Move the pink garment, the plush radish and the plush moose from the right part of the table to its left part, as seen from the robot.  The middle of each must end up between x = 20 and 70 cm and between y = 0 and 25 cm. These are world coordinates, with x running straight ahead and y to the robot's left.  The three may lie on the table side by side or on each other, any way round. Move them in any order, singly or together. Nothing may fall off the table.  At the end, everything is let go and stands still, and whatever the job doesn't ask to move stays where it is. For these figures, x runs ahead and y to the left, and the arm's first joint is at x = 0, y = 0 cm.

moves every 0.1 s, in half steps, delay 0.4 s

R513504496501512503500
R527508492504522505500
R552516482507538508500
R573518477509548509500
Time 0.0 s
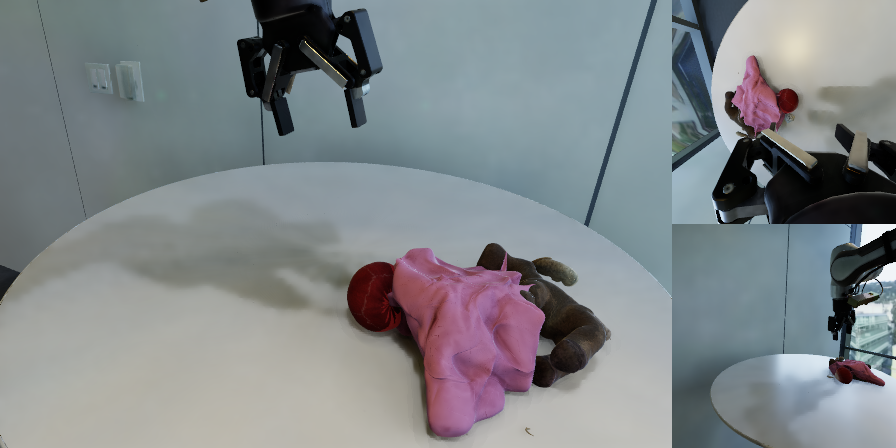C526 R498533367525597494417524550087e409466275

R600522473511558513500
R618526474514562512500
R631534474513568514500
R638538473513570514500
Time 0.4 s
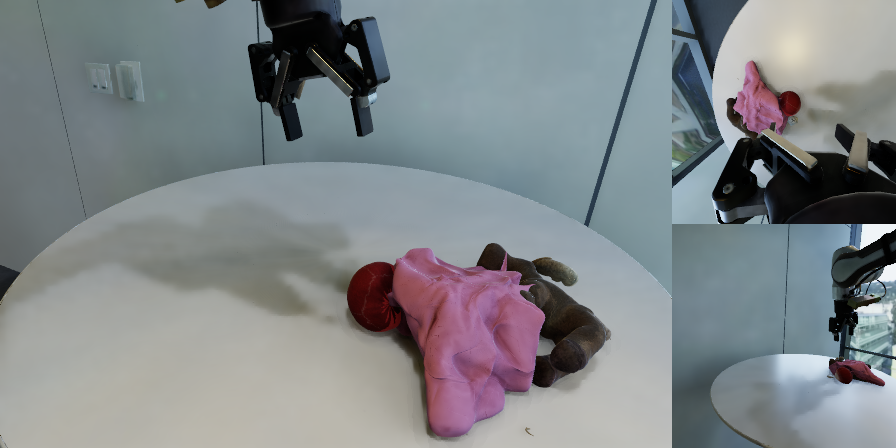C526 R501535365522597493422522559087e411466277

R634548477513570514500
R628556479511568513500
R604564487512566511500
R585568493511562510500
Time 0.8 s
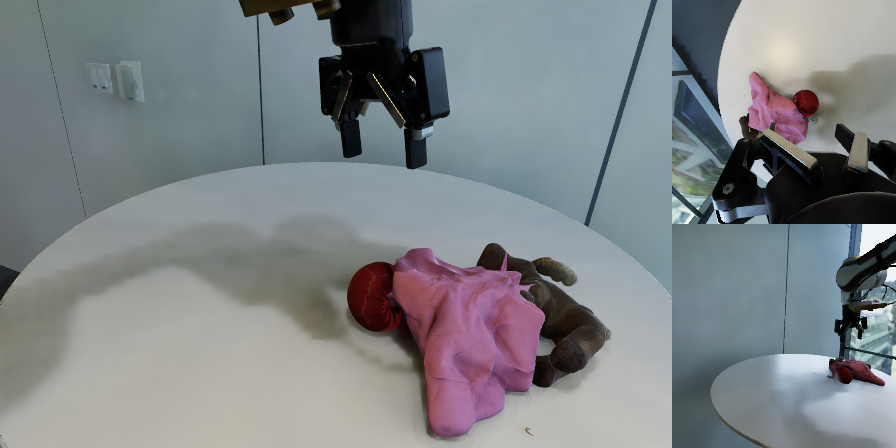C526 R516540358513599493442513581087e416464284

R555560502509556509500
R536548505510548507500
R522526509507534504500
R516508508506520501500
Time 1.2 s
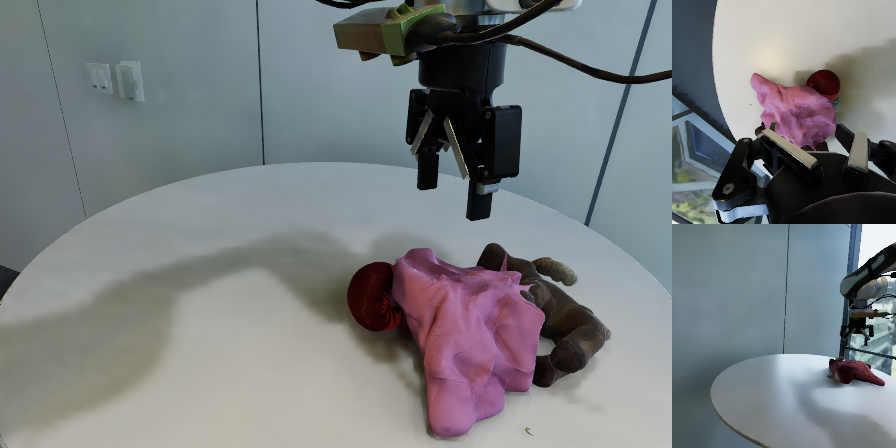C526 R532549353504600496472505596087e427462294

R514496507504512500500
R512492506504508497500
R512492504504506497500
R512494504
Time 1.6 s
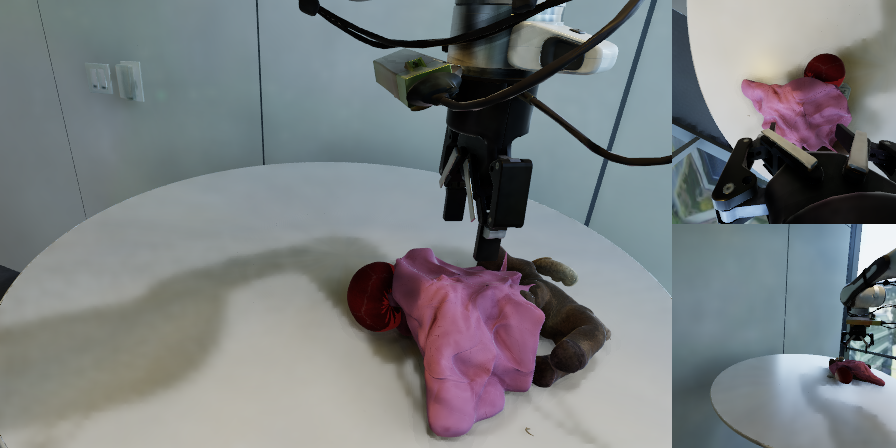C526 R536557353499600498492502600087e433463299

R510496503
R506498501
R504500502
hold
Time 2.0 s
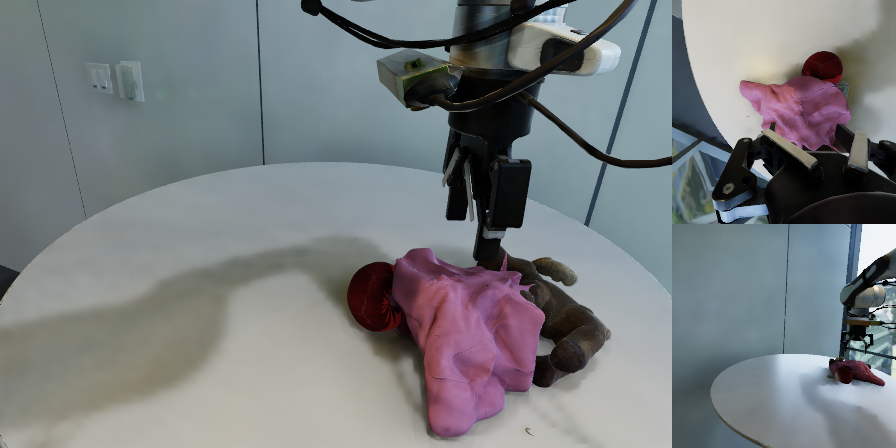C526 R537557353500600499495501600087e433463299

hold
hold
hold
hold
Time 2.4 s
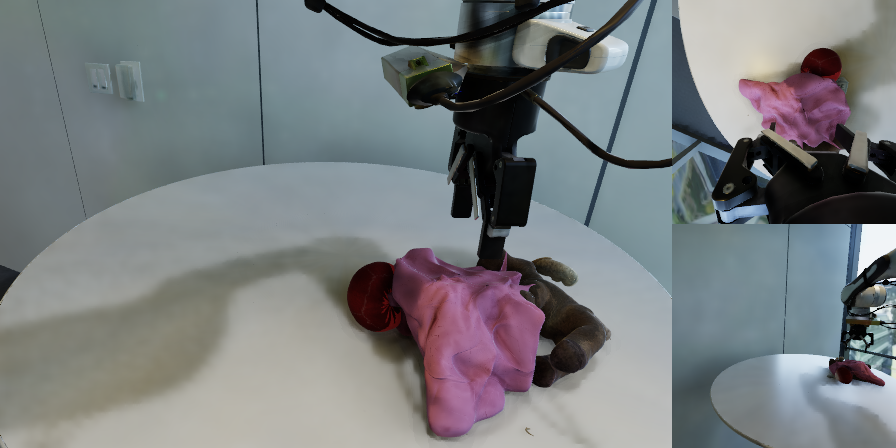C526 R538556353500600500497500600087e433463299

hold
hold
R501518503
R499538506
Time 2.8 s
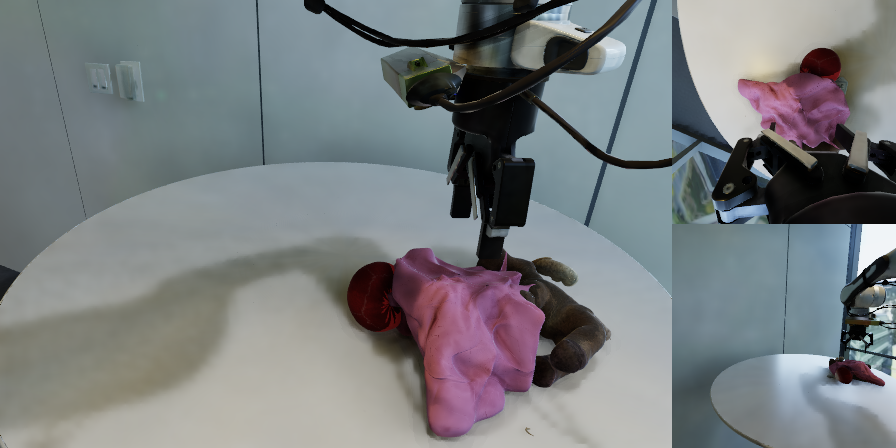C526 R538557353500600500496500600087e433463300

R499558506
R495570504499498502500
R493570501
R492562498
R492550498
R491542495
R491534495
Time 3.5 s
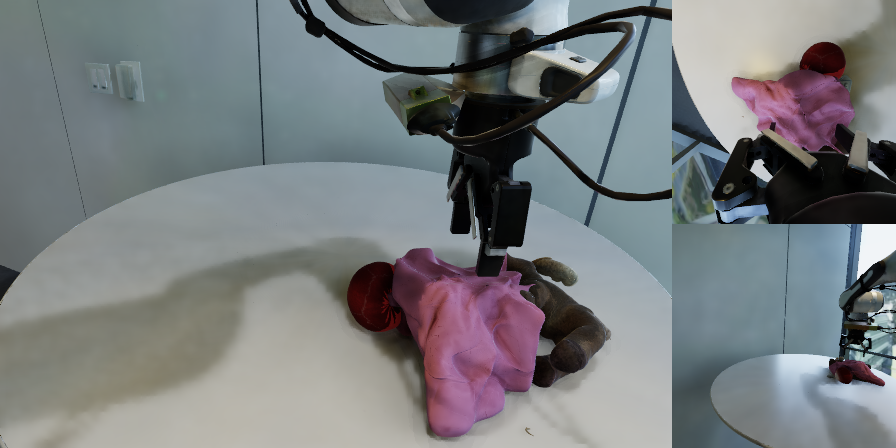C526 R539564355500600500497500600087e435463302

R490530497
R490526497
R489526494
R489524494
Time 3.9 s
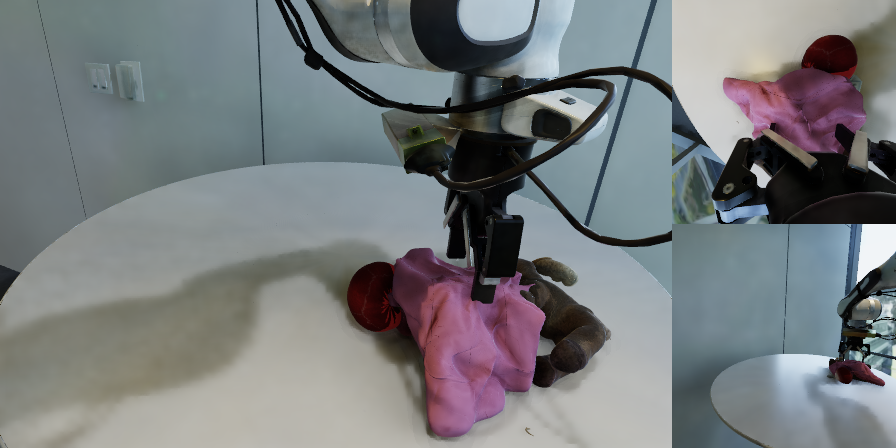C526 R539571355500600499497501600087e438464304

R489522494
R489522494
R489520494
R489520494
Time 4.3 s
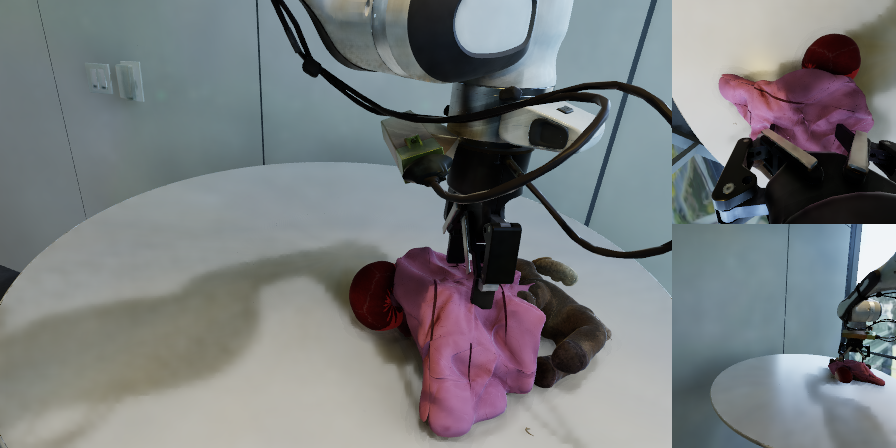C526 R539572355500600500497500600087e438464304

R489518494
R490516493
R490514493
R490514493
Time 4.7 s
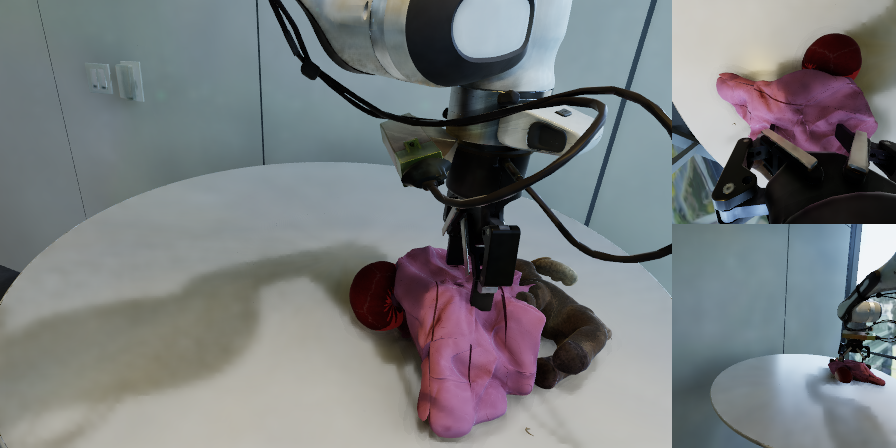C526 R539573355501600500497500600087e438464304

R490514493
R490514493
R490514493
R490514493
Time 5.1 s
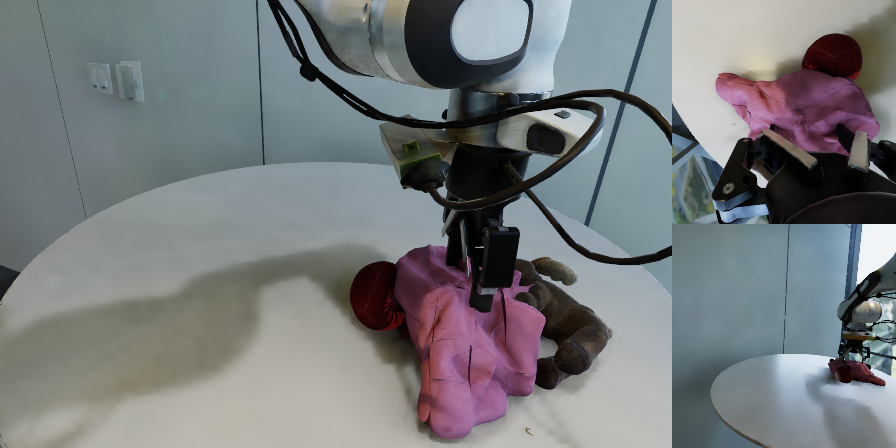C526 R539573355501600500497500600087e438464304

R490514493
R490514493
R490514493
R490514493499496502460
R490514493499496502460
R490514493499496502460
R483518489497496505460
R480522487496496507460
R478522486496496507460
R478522486496496507460
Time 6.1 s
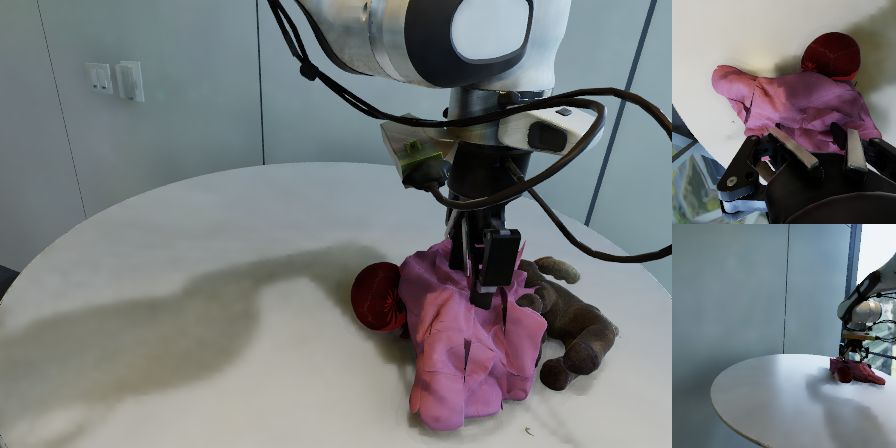C526 R540573356502600501497499600069e438464304

R478522486496496507460
R478522486496496507490
R478522486496496507490
R478522486496496507490
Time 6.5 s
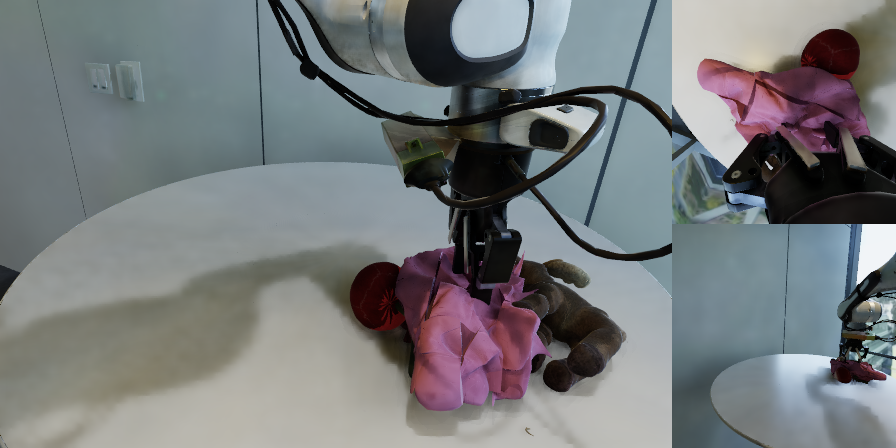C526 R540572356503600501497499600059e438464304

R478522486496496507490
R478514486496496507490
R478506486496496507490
R478488486496496507490
R478472486496496507490
R476444485496496507490
R476418485495496509490
R478382486496496507460
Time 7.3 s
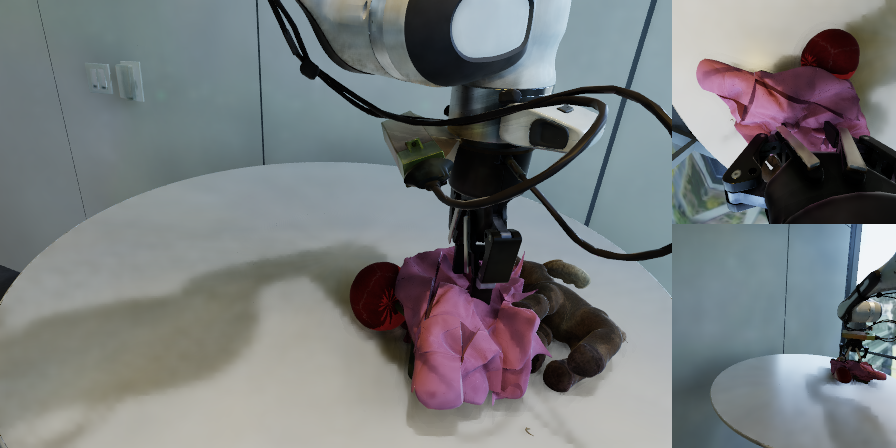C526 R540572356503600501497499600059e438464304

R483354489497496505460
R483336493496496503460
R482330495497496501463
R478344500497496501470
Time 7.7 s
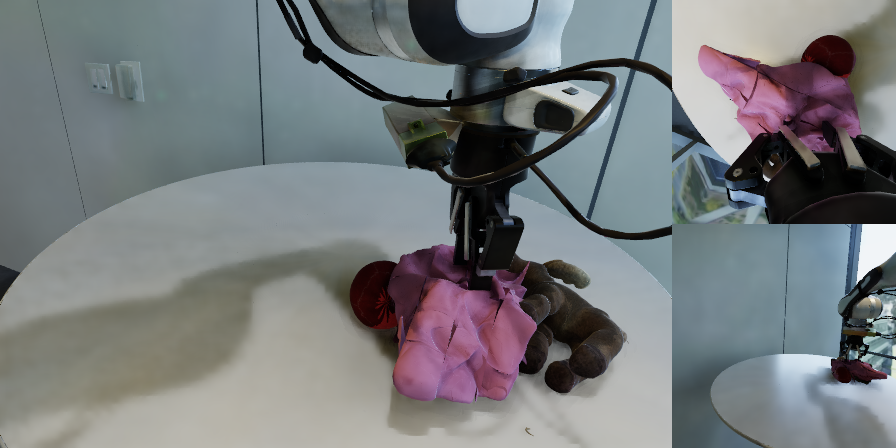C526 R540567356501600501497499600050e437463303

R473362504496496500480
R471394508495498502488
R470416509495500502489
R478444504495500502490
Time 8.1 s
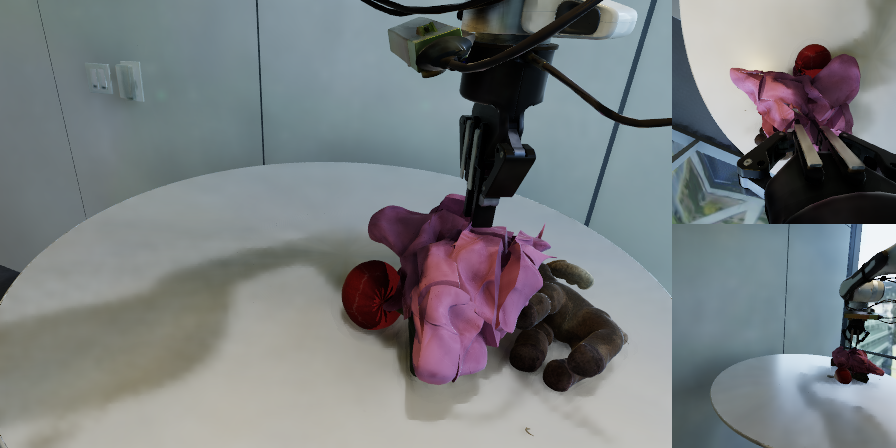C526 R539550356500600502496498600020e434463300

R480460499
R483470493
R485472490
R487474491
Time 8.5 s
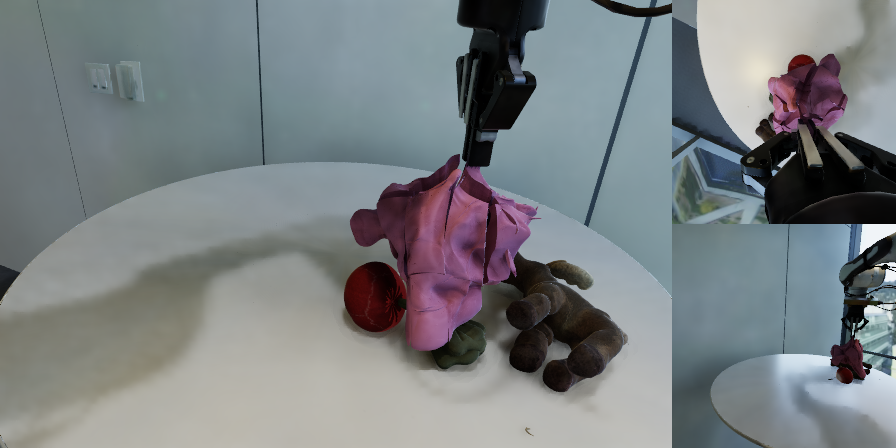C526 R536535359500600502494498600010e431463299

R487472491
R489476492
R493482492
R495490493
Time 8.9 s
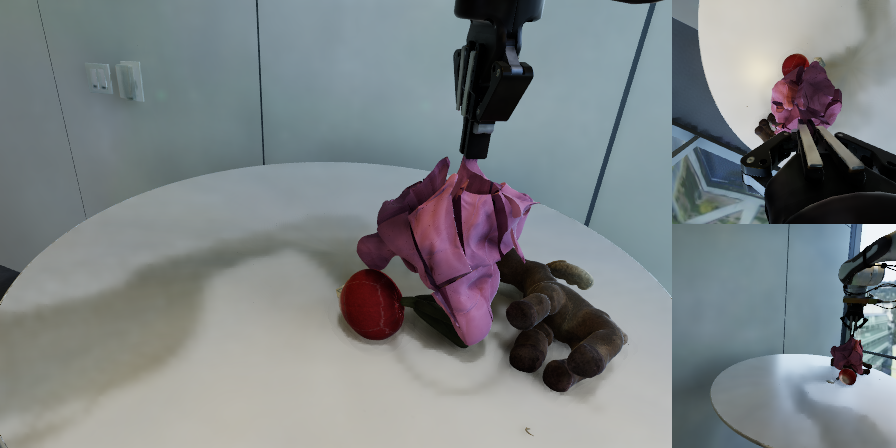C526 R536533359500600502494498600010e431462299

R498498495
hold
hold
R500504500
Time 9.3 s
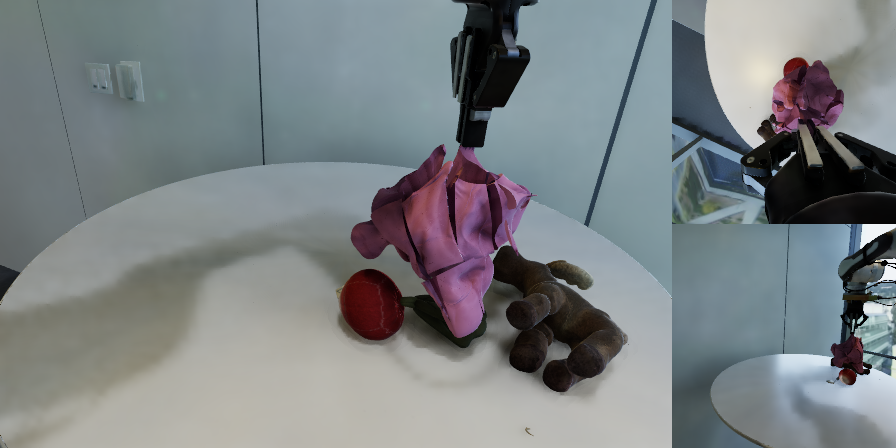C526 R534530359499600500494500600010e431462299

R499504502
R500504500
R500504500
R500504500
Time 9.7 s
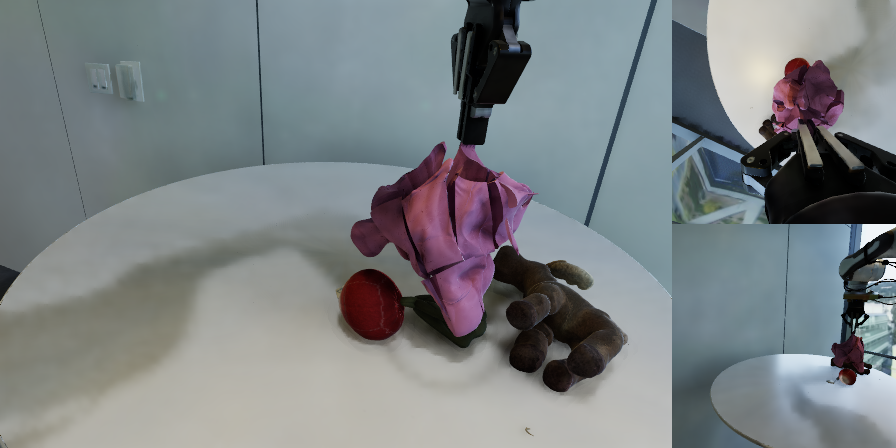C526 R534530358500600500495500600010e431462298

hold
hold
hold
R490502515501496498490
R477502526501490498490
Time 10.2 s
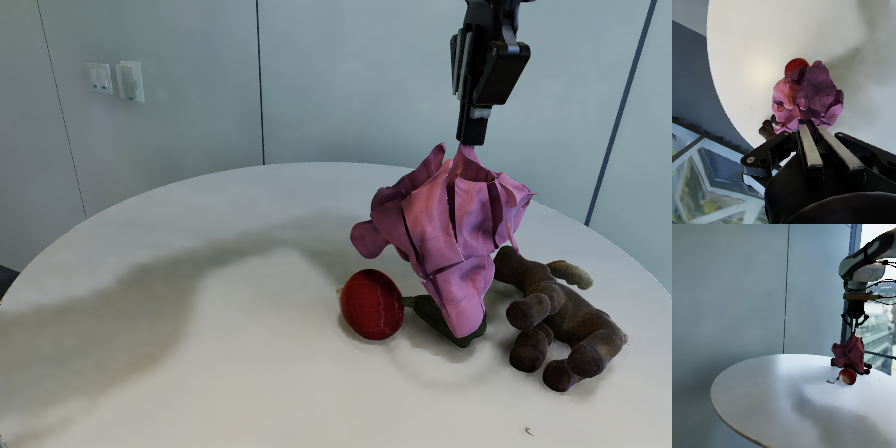C526 R534530358499600500495500600010e431462298

R455504551501484498490
R439504570501478498490
R416504592501474498490
R402504605502472496490
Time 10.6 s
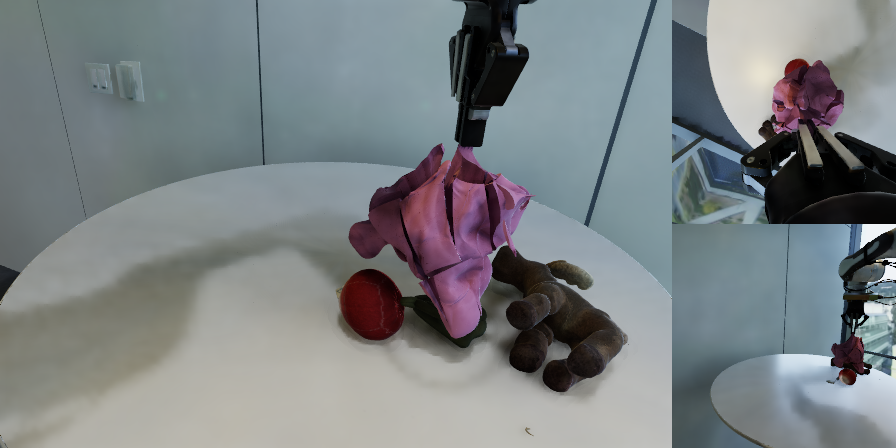C526 R534530359499600500494500600010e430462298

R392504615504470497490
R389506618504470497490
R390506621505470498490
R391508621505468498490
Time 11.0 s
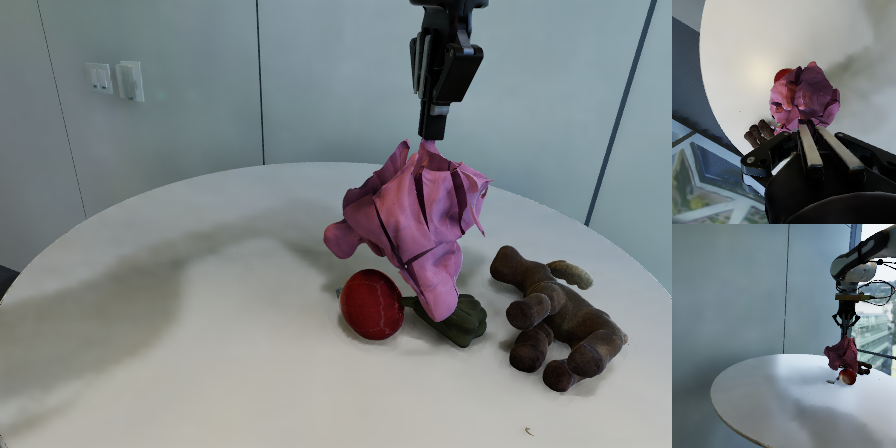C526 R525531369499600498483501599010e429462299

R392508624507468499490
R394510630506468501490
R396512633506468501490
R399514637505468503490
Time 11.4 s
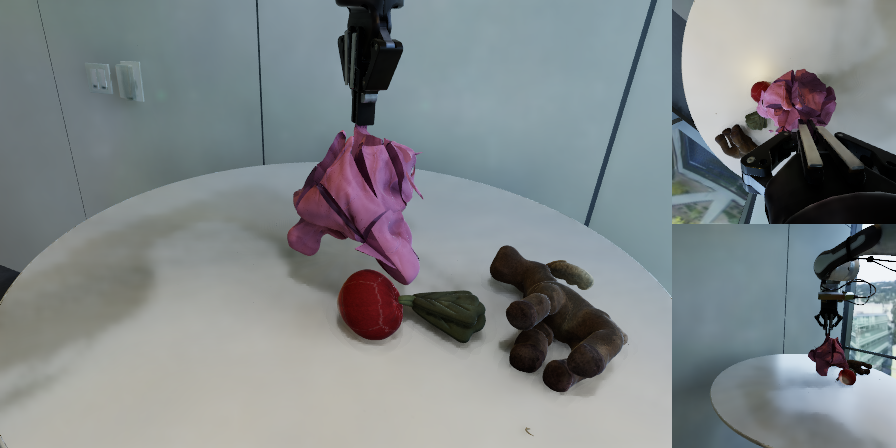C526 R507532387500600497467503594010e427462300

R401512642505468503490
R402510645504470505490
R402512648504470505490
R402516649504472505490
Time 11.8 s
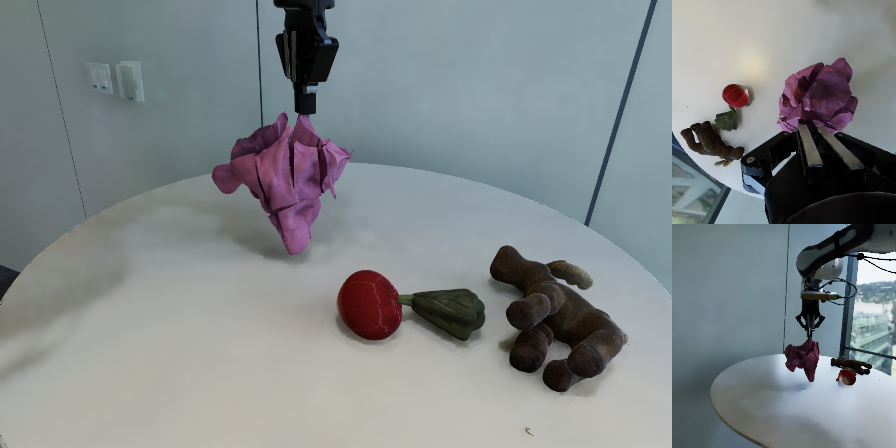C526 R489533404501600497451503587010e426462303

R411538641504474505490
R418558631504476505490
R443578605504480505490
R462588582503482504490
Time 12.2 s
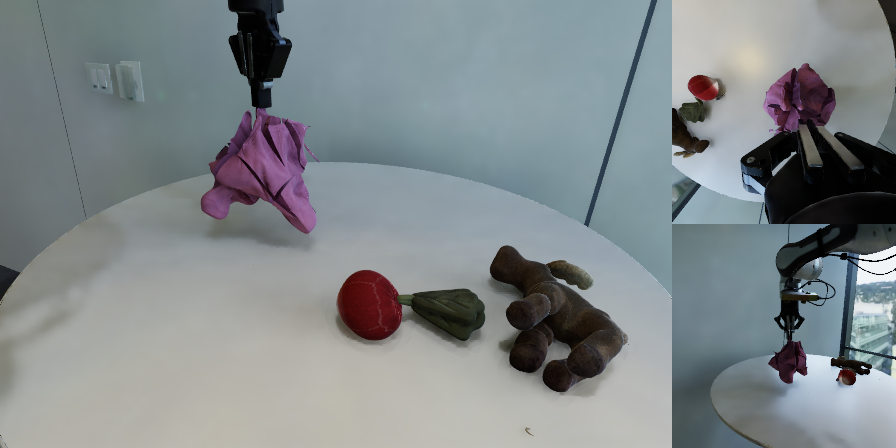C526 R475535419502600498438503578010e427463310

R484586557503488504490
R495578540504492502490
R501564528504494502490
R502554517504496500490
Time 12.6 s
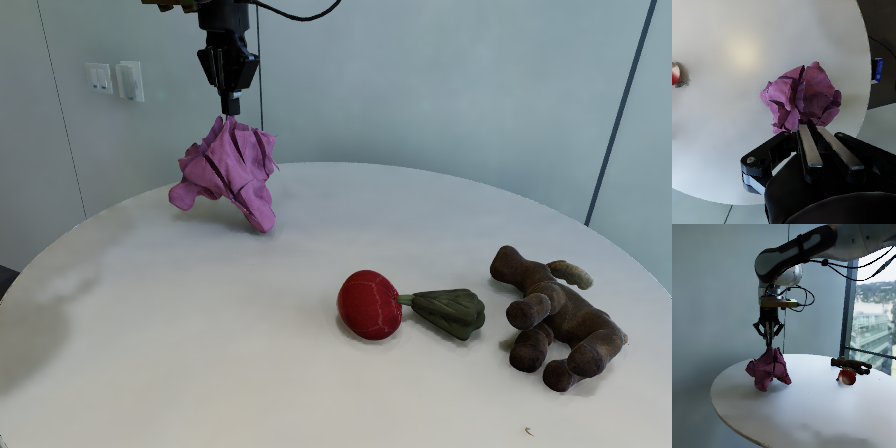C526 R459544437501600499427502569009e430466321

R502542513504496500490
R502534510504496500490
R502522510
R502514510
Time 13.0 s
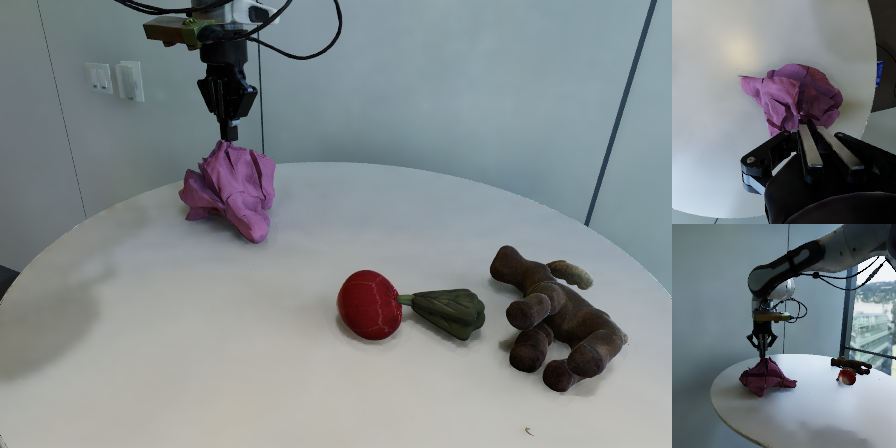C526 R457555442500600498426501567009e431468327

R503510511
R503508511
R503508511
R503508508
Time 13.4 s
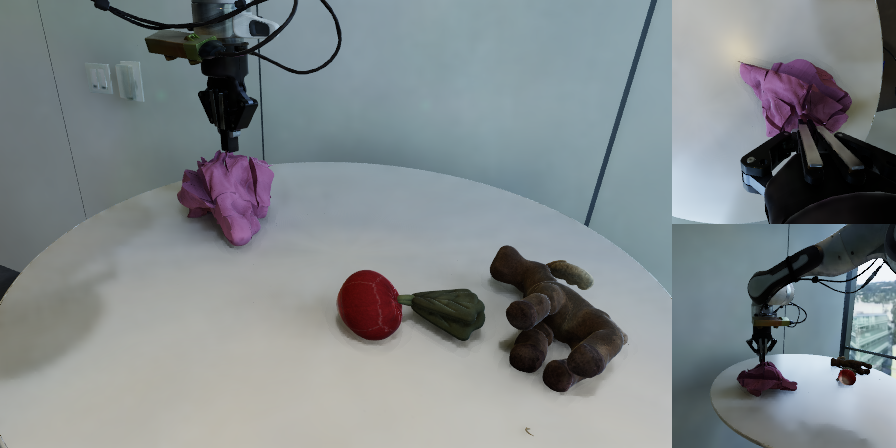C526 R457559442500600498426501567009e432468328

R502506505
R503504504
hold
hold
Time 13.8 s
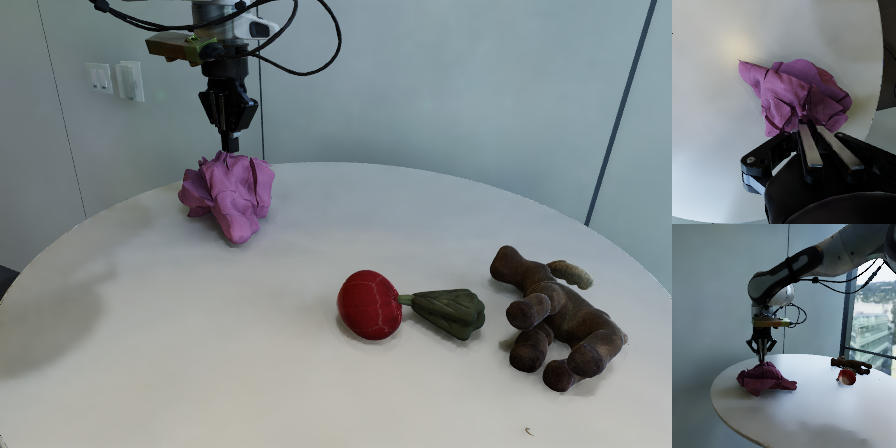C526 R457560443500600499425500566009e432468328

hold
hold
R500498500500500500540
R500498500500500500540
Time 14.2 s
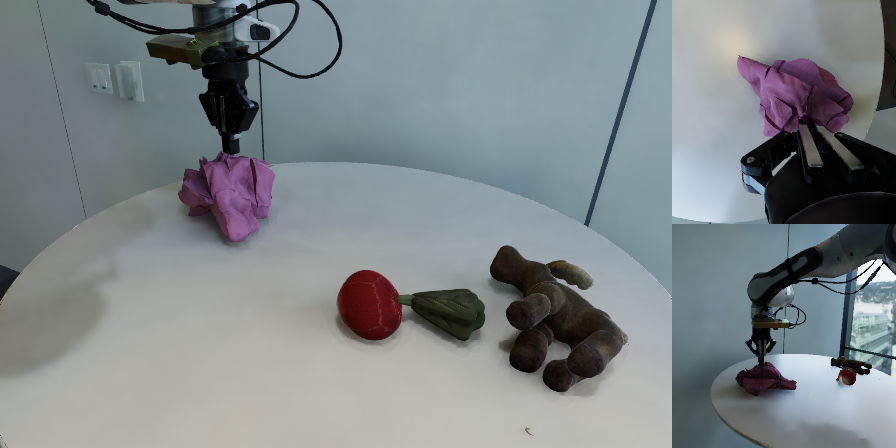C526 R457560443500600500424500565009e432468328

R500494500500500500540
R500492500500500500540
R500480500500500500540
R500470500500500500540
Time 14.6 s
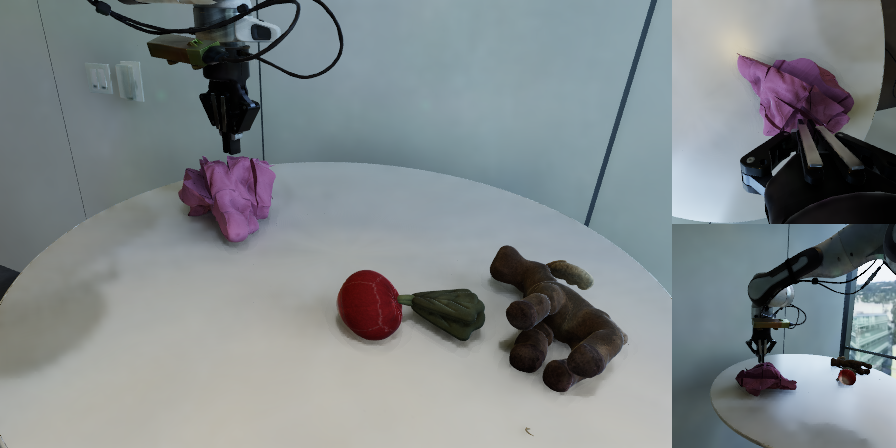C526 R458560443500600500424500565015e432468328

R503448495500500500538
R504428488498500499528
R514410464497490501519
R524398445496478500509
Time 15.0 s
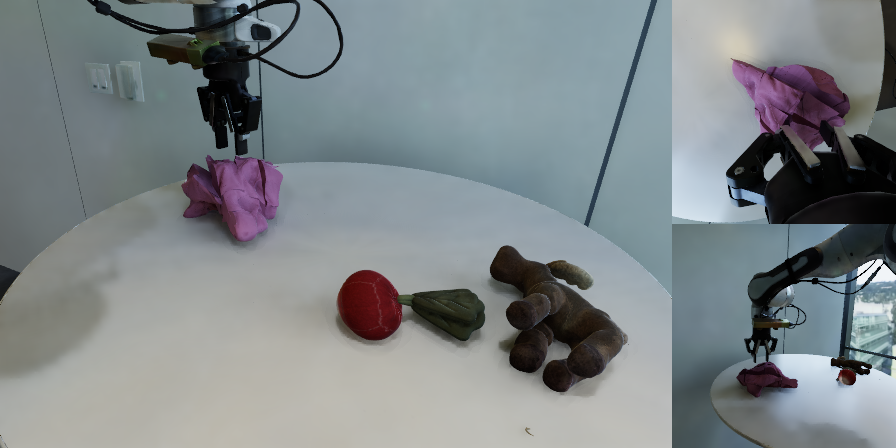C526 R458560444500600500424500565054e432468328

R543412414495466502500
R554430393496460503500
R562462377496454503500
R561488367495448504500
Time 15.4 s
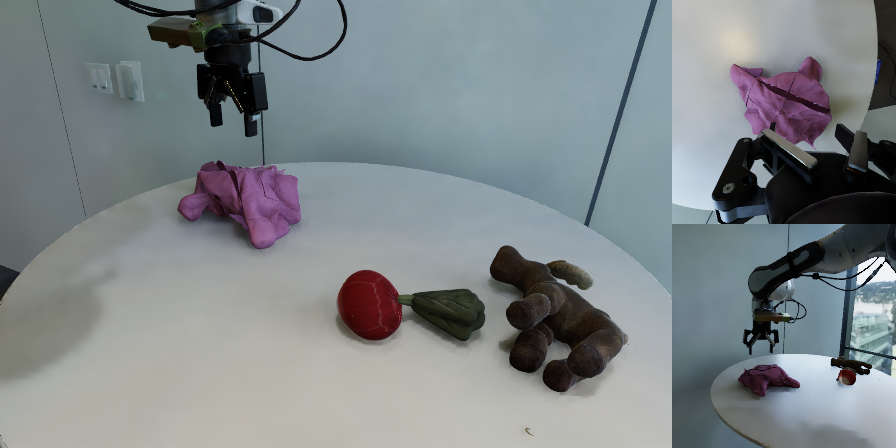C526 R459553444501600502423499563087e432468326

R555504360497442505500
R552510362497438505500
R551508364500436504500
R552508371503434504500
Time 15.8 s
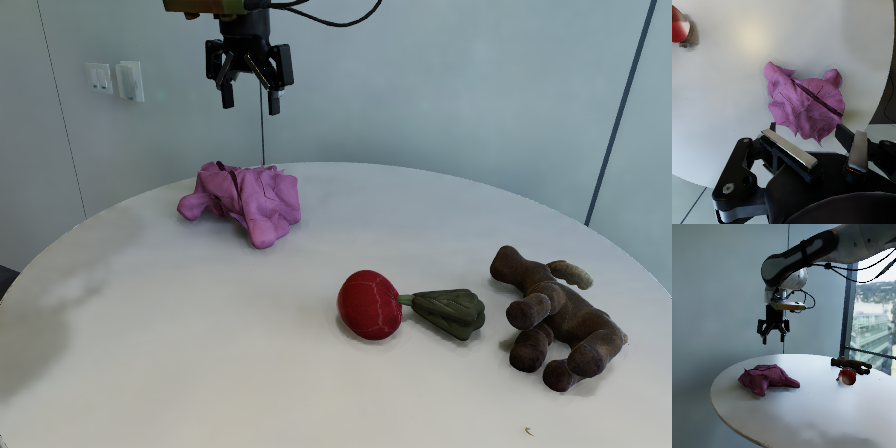C526 R470543432502600501411502545087e430465318

R554508375504432505500
R556508376505430503500
R558510377505428503500
R559510378505426503500
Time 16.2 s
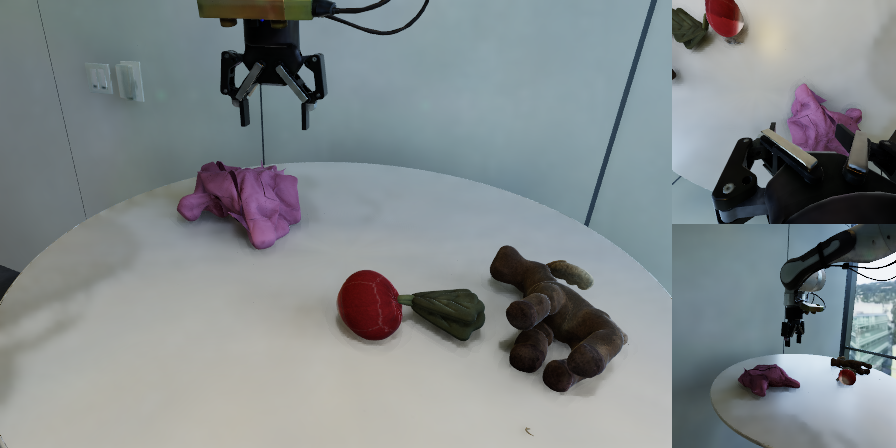C526 R481545414501600497401502515087e428463308

R559510378504428500500
R560510380504428500500
R561510383504430500500
R560510385504432500500
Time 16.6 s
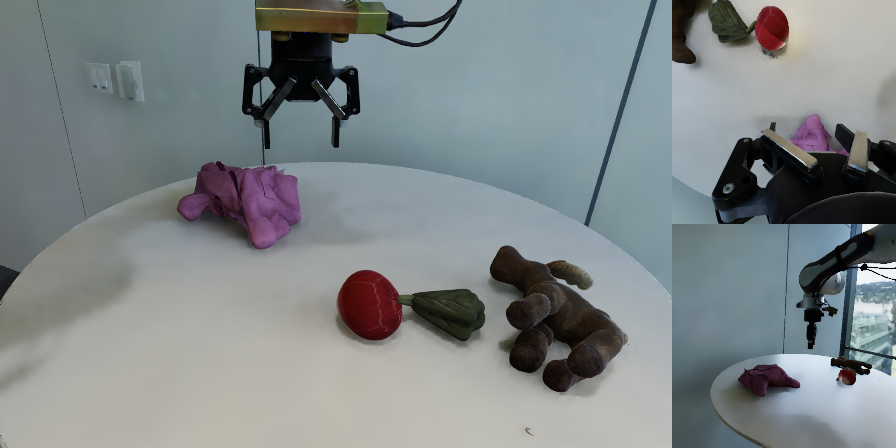C526 R492547396500600498402499478087e425462299

R560516389506434501500
R557524395506438501500
R545536413506442501500
R535546428504446500500
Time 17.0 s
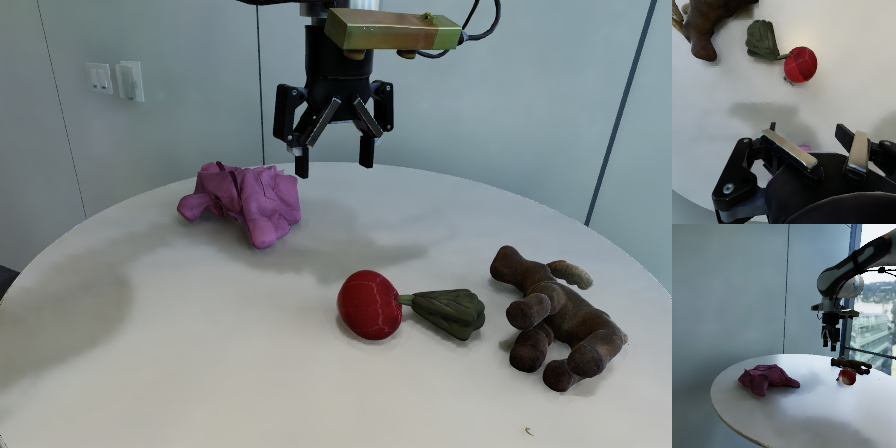C526 R503550378500600497417498445087e424462292

R516548456504452500500
R505546478504458500500
R497530492504472500500
R496514500504484500500
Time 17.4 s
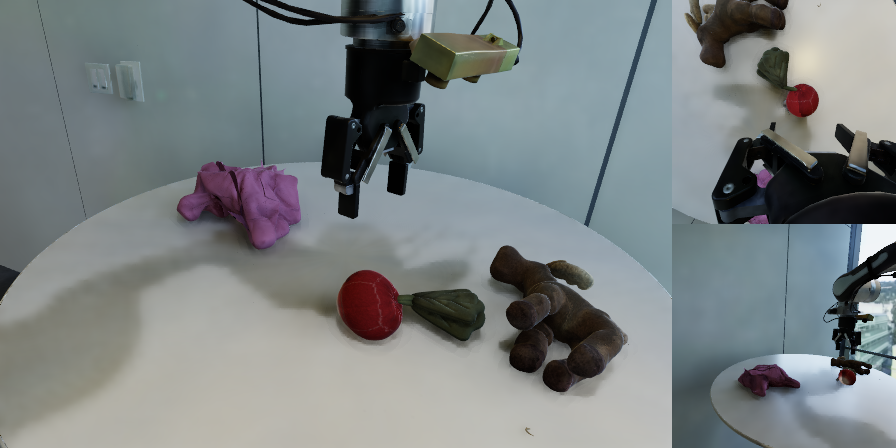C526 R512553364500600498435498424087e424463287

R496504503503492499500
R496498503
R496498503
R495498504
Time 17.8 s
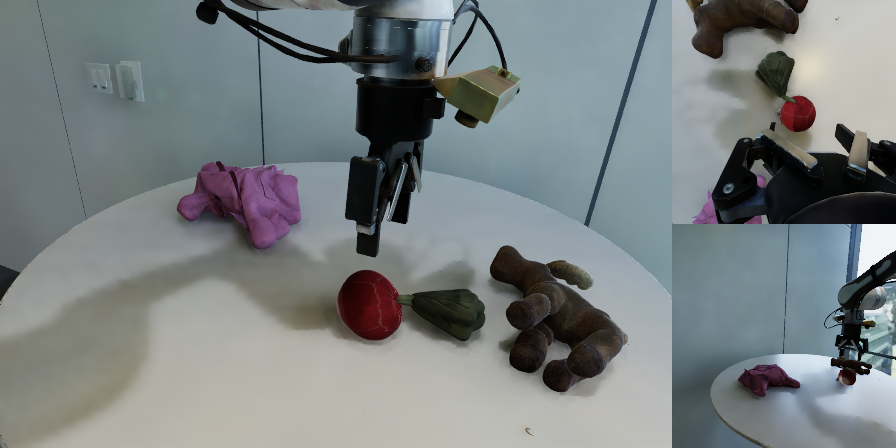C526 R515560358500600498454498411087e425463286

R496498503
R496498500
R496498498
R496498498
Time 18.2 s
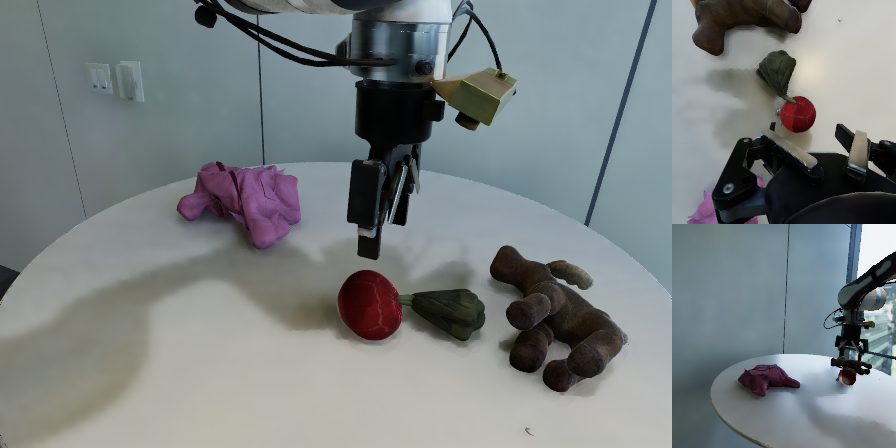C526 R515561358500600498457499410087e425463286

hold
hold
hold
hold
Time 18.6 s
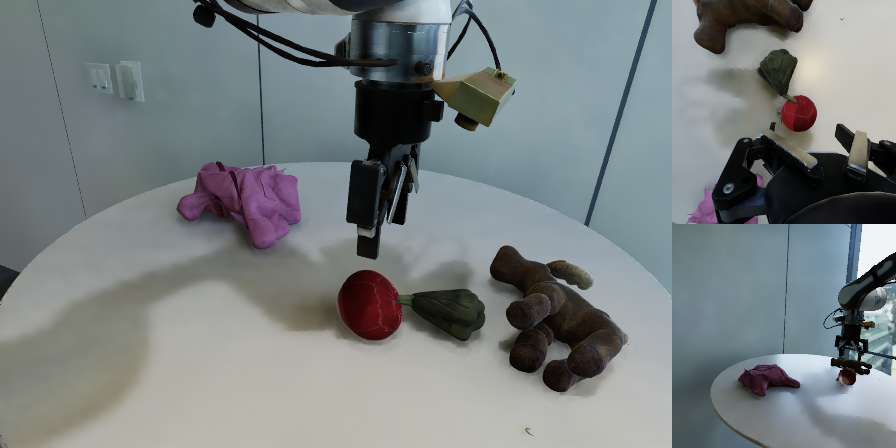C526 R515561359500600499457499410087e425463285

hold
R499514502
R497528501
R495554502
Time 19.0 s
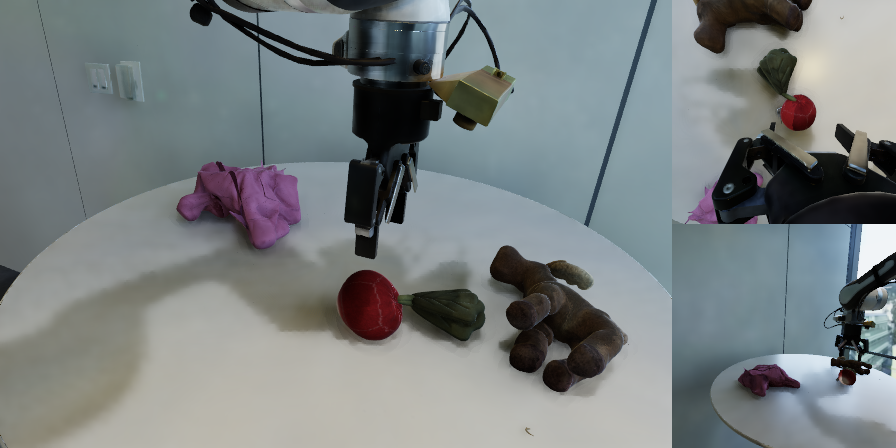C526 R514560359500600500457500410087e425463284

R496574500
R497580501
R500580500
R504570500
R506560501
